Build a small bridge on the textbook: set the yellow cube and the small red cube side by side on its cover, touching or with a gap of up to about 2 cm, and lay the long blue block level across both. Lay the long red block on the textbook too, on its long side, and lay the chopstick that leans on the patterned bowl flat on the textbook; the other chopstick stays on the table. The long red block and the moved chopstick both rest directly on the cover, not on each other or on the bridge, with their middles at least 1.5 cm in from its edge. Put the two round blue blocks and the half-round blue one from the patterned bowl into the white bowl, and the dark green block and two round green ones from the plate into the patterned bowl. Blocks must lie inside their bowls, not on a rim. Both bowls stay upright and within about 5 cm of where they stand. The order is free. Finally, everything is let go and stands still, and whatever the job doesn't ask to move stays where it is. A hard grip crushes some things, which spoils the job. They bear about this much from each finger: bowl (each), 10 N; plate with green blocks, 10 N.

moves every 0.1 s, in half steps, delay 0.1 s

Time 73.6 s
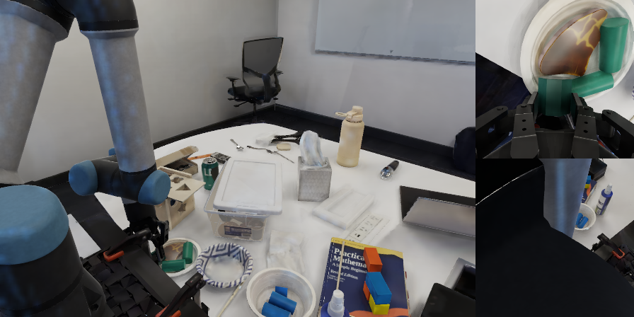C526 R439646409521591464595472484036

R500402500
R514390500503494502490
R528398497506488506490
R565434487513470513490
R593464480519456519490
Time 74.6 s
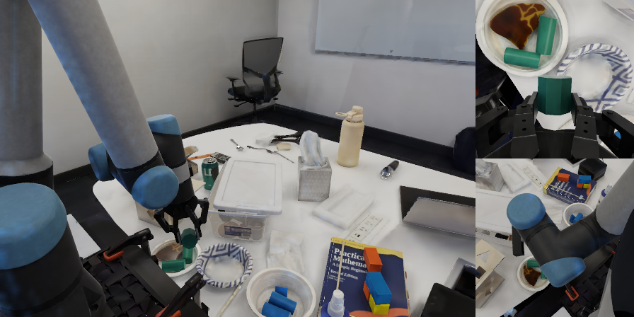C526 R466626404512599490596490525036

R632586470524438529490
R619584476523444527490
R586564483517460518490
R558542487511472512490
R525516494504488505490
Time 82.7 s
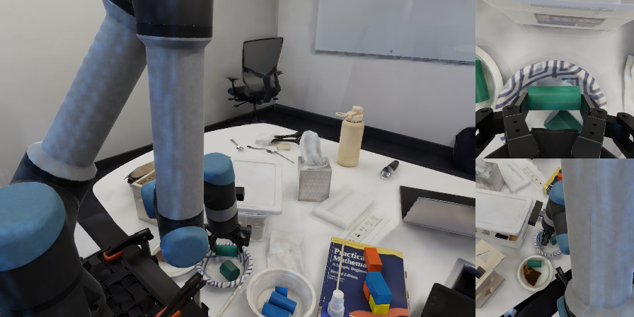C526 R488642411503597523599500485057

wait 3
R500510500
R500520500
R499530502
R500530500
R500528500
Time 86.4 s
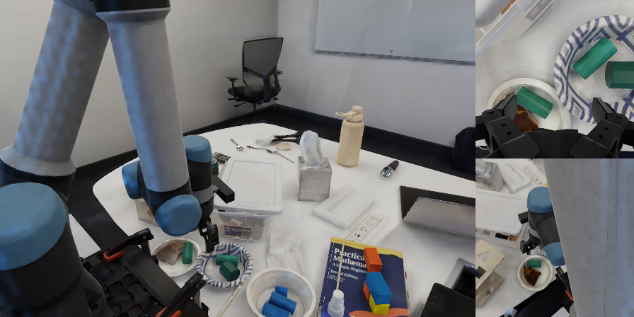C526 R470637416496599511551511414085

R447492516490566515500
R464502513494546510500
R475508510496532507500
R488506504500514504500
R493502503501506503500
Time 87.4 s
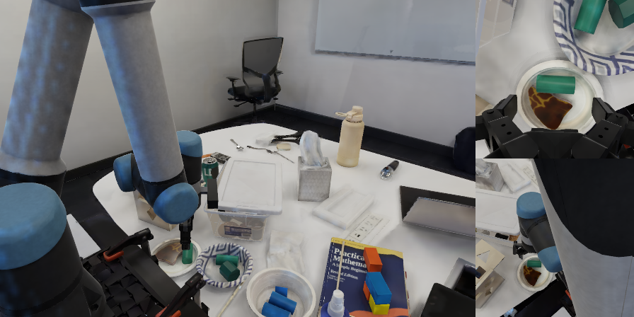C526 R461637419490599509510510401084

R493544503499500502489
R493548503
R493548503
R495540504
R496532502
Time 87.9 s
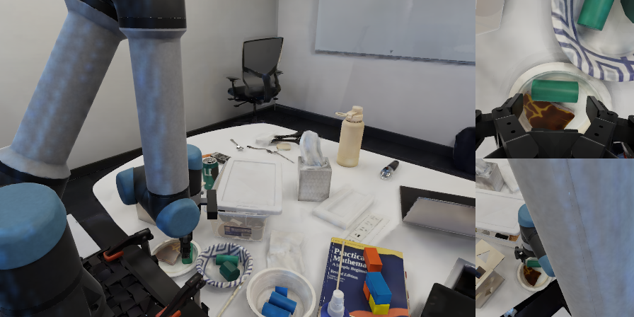C526 R459646419489599508510509401072

R496526502
R499516502
R499510502
R500504500
hold
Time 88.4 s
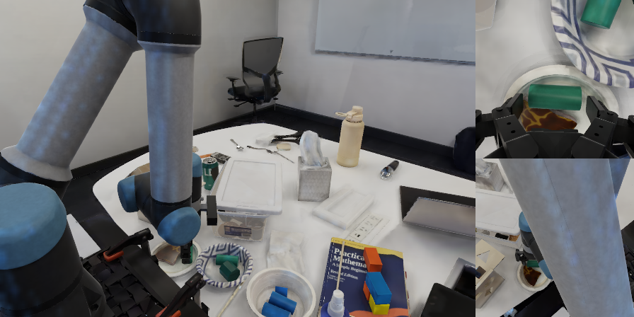C526 R459651420489599508510509401072

R500500500500500500473
R500498500500500500473
R500498500500500500476
R500498500500500500488
R500500500500500500488
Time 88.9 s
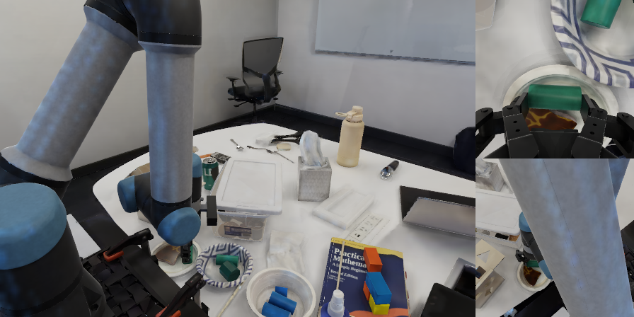C526 R459651420489599508510509401057

R500500500500500500488
R500488500
R503474499
R515444488498496499490
R527426477496492500490
R550430454493484500490
R566448440490476501490
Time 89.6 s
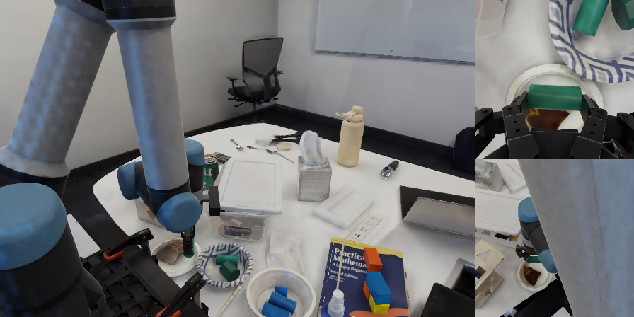C526 R462641417489599506513507401057

R576486432490472501490
R575510434490472501490
R557528451493480500490
R539526465494486498490
R517518485497494501490
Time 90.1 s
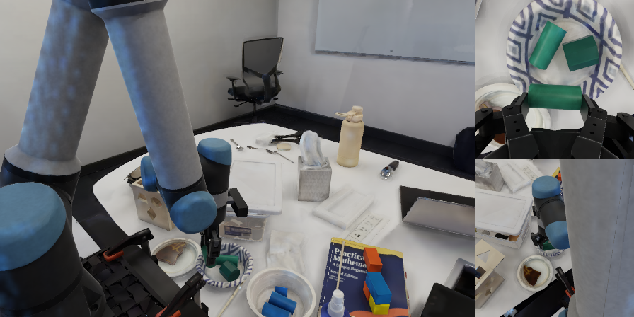C526 R476640404488599497531501405057

R507508493
hold
hold
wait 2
R503514499495498511490
R504526500491496522490
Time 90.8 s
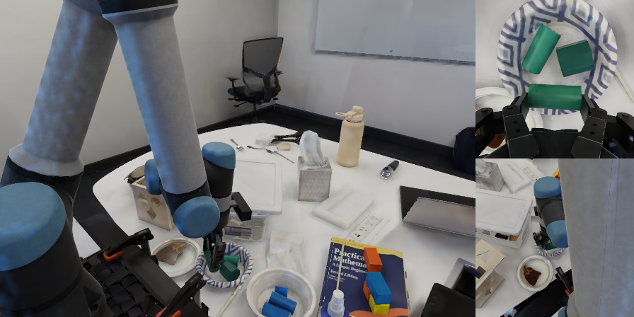C526 R478641402487599495533500406057

R504530500493498519490
R500524500497500508490
R498516499
R498510499
R498504499499500502514
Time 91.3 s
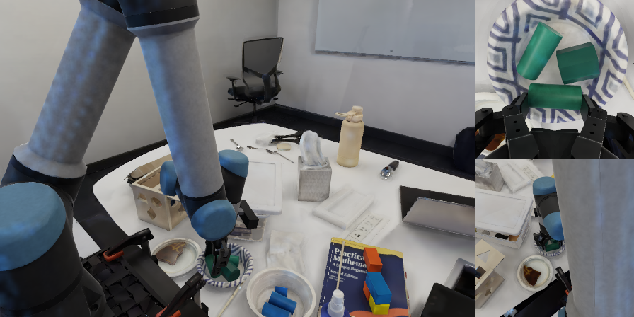C526 R478646402478597492534500406057

R500502500499500502508
R500502500500500500508
hold
hold
hold
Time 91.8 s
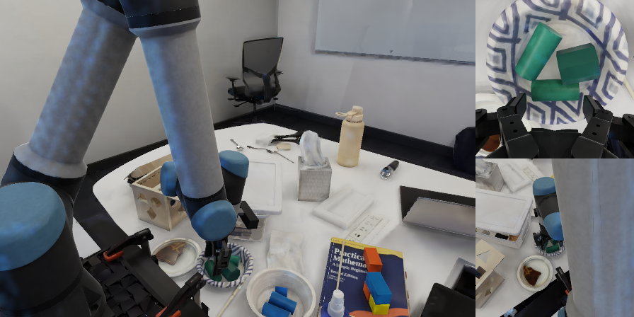C526 R478647402478597492534500406065

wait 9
R502472501502500494500
R504446505505500489500
R511384512509500475520
R518344516512500465520
R516354515510500469518
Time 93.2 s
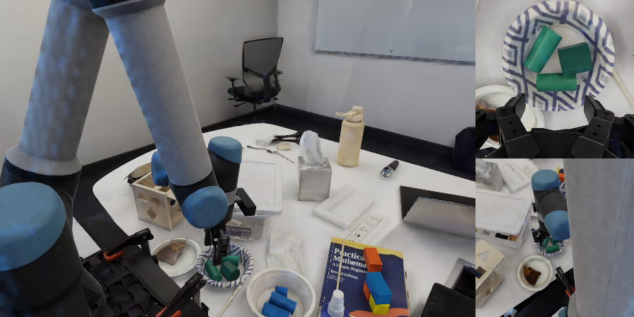C526 R480634404487599495534500406074

R511398509508500479500
R502456504503500492500
R502480501
hold
hold
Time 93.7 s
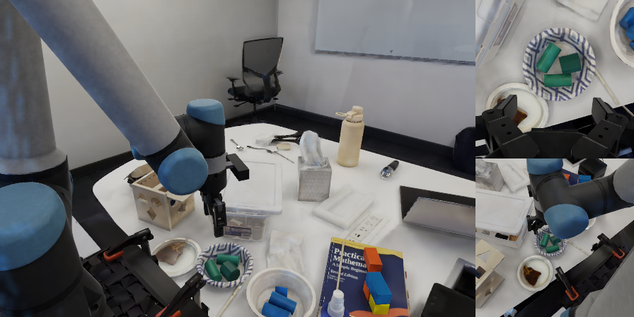C526 R481617405500600500534500406085

hold
hold
hold
hold
hold
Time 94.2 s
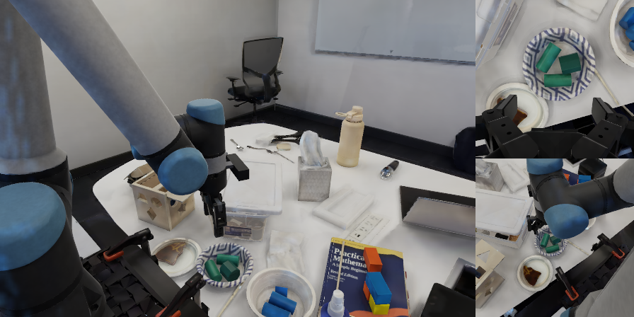C526 R481617405500600500534500406085

hold
hold
hold
hold
hold
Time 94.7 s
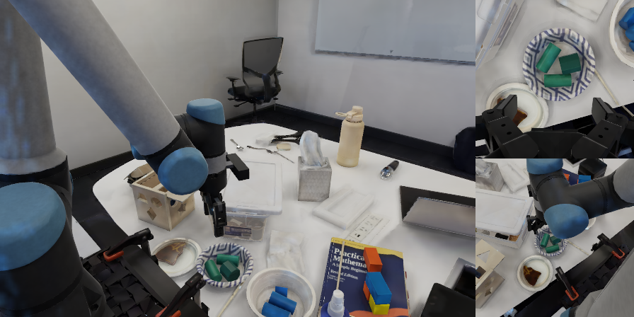C526 R481617405500600500534500406085

done
